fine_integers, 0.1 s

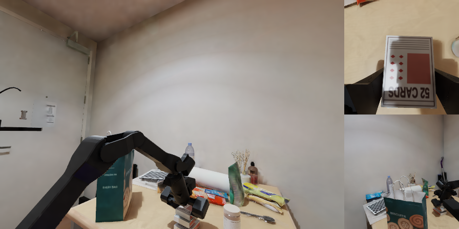R 524 -147 54, 48 -13 -87, -26 -96 0, 61. Camera -38 -298 387, 92 37 10, 37 -93 3
52397,-14702,5405,29454,-3948,7776,6118

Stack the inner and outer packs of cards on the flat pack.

52468,-14755,5322,29466,-3834,7869,2012
